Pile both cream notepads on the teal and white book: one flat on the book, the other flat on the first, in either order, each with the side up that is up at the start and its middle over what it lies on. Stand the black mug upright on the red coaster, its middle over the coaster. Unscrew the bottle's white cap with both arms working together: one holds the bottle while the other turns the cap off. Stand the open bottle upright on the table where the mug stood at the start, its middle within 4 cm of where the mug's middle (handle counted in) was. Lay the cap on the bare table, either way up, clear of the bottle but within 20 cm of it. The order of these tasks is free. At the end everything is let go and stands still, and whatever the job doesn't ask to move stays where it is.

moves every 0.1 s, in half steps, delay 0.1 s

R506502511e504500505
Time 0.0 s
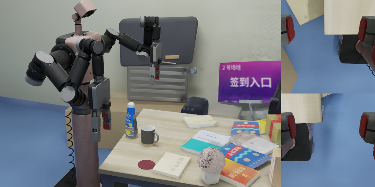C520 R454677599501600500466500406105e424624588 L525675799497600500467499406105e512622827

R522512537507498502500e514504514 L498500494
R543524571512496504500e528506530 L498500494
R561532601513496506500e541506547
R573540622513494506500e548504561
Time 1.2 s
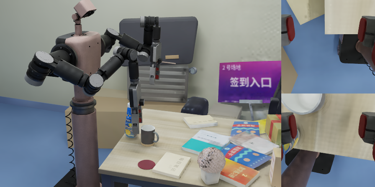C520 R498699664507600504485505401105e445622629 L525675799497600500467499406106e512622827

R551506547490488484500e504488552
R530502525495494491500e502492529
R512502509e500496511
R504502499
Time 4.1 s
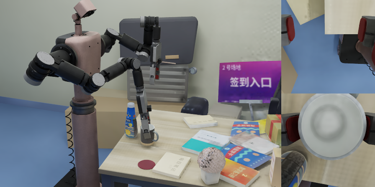C520 R511713673517599499492500400064e444626642 L525675799497600500467499406106e512622827

R498500505500500500460
hold
hold
hold
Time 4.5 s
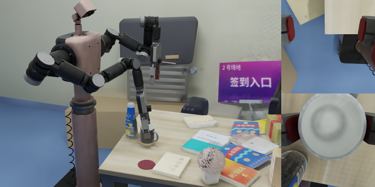C520 R510714673517599499492500400064e444626643 L525675799497600500467499406106e512622827

R500464500
R500430500
R503454501
R503490501
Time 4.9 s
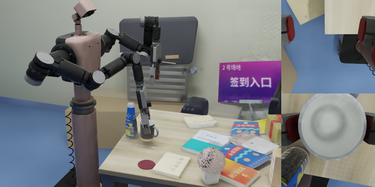C520 R510706673517599498492500400064e445623643 L525675799497600500467499406106e512622827

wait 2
R499500498e499504498
R496502495502498499490e498508490
R492506490503494501490e498516477
R489508481503492501490e497520469
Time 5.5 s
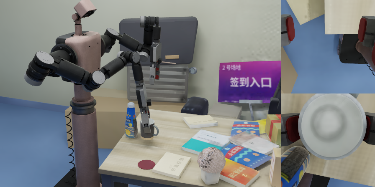C520 R510705673517599500493501400064e445623641 L525675799497600500467499406106e512622827

R487510475504492500490e493528458
R480512469504490500490e490534450
R474510463504486500490e486536445
R468512459504484500490e480538439
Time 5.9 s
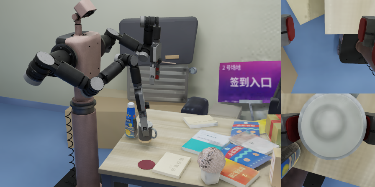C520 R506707667516599504502504400064e443629632 L525675799497600500467499406106e512622827

R461512452504484499490e477538436
R454510449502482499490e470538434
R448508446500480500490e466534436
R443508444499480498490e461532435
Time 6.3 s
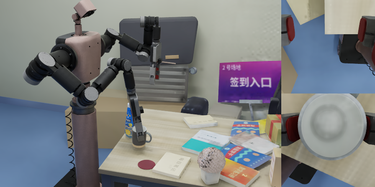C520 R497709657516598509516506402064e438637619 L525675799497600500467499406106e512622827

R439506444499480498490e457530435
R435504445497478497490e456524439
R435502449495478498490e458518445
R438500453496480500490e461512451
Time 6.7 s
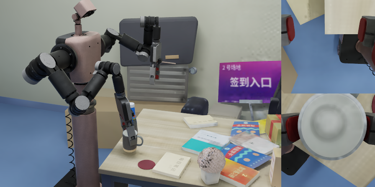C520 R484710646516598510533505406064e429643605 L525675799497600500467499406106e512622827

R444498457496482500490e463510456
R448498464495484498490e465508464
R457500471496486500490e472504470
R469498479497490499490e480502480
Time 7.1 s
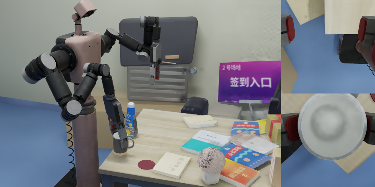C520 R472709638515598509545501411064e422645597 L525675799497600500467499406106e512622827

R483498487497494499490e487502488
R493500494e497500497
hold
hold
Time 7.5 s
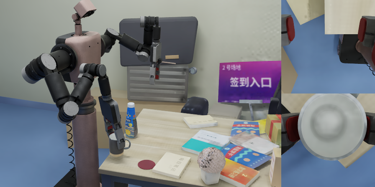C520 R468709636515599509549500413064e419645594 L525675799497600500467499406106e512622827

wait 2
R500502500
R500504500
R500504500
R500504500
R500506500
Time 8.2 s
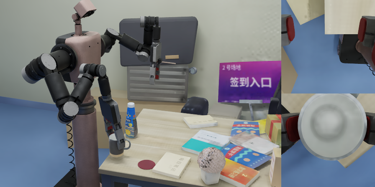C520 R468710636515599508549500413064e419645594 L525675799497600500467499406106e512622827

R499506498
R499506498
R500504500
hold
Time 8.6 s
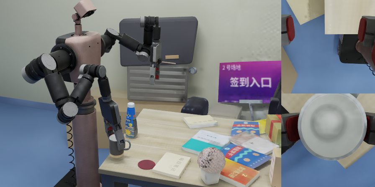C520 R468711635515599508549500413064e418646594 L525675799497600500467499406106e512622827

R500504500
R500506500
R500506500
R500504500
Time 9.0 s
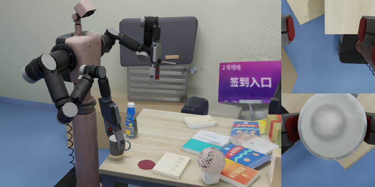C520 R468712636515598508549500413064e418646594 L525675799497600500467499406106e512622827

R500504500
R500506500
R500506500
R500504500
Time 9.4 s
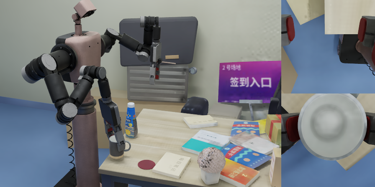C520 R468713636515598508549500413064e417647594 L525675799497600500467499406106e512622827

R500504500
R500504500
R500504500
R500506500
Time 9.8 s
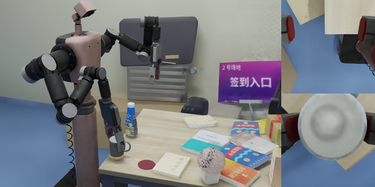C520 R468713636515598508549500413064e417647594 L525675799497600500467499406106e512622827

R500504500
R500504500e497496492
R502504499
R499504498
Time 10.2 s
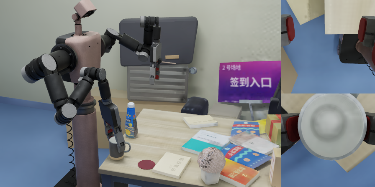C520 R468715636515599509550500413064e417647594 L525675799497600500467499406106e512622827

R499504498
R500506500
R500504500
R500504500
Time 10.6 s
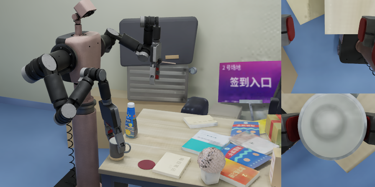C520 R468715636515598508549500413064e416647593 L525675799497600500467499406106e512622827

R500504500
R500504500
R500500500
R500500500
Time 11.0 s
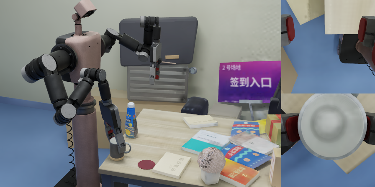C520 R469715636516598509549500413064e416647593 L525675799497600500467499406106e512622827

hold
R500498500
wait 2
R500498500500500500540
R500498500500500500540
R500498500500500500540
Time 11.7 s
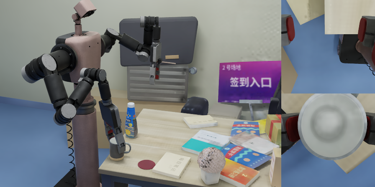C520 R469715636515598508549500413079e416647593 L525675799497600500467499406106e512622827

R498498501500500500515
R500498500500500500516
hold
hold
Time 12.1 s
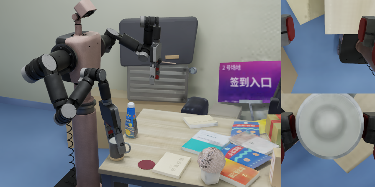C520 R468715636515598508549500413106e416647593 L525675799497600500467499406106e512622827

R500498500
R497488499
R497480499
R497466499
R495454498
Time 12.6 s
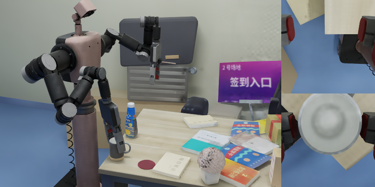C520 R467712635515599508550500413106e418645593 L525675799497600500467499406106e512622827

R497446497
R497442497
R497448497
R497454497
